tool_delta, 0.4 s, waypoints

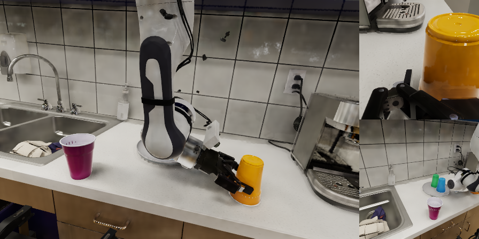R 233 303 437, 93 32 -18, -20 2 -98, 87. Camera 476, 3 29 96, 100 -9 0

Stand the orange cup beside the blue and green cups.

R501505489500489498500
